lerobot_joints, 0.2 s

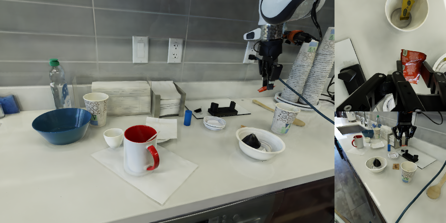R joints -33 8 12 -114 -14 115 -62, 500 -246 195, -17 -15 -97, -75 66 3, 29. Camera 217 506 395, 67 -60 -44, -64 -77 8
{"j1.pos": -33.2, "j2.pos": 7.6, "j3.pos": 12.1, "j4.pos": -113.6, "j5.pos": -14.5, "j6.pos": 115.0, "j7.pos": -61.9, "grip.pos": 35}

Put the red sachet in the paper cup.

{"j1.pos": -33.1, "j2.pos": 7.7, "j3.pos": 8.8, "j4.pos": -117.5, "j5.pos": -28.5, "j6.pos": 113.4, "j7.pos": -54.6, "grip.pos": 0}
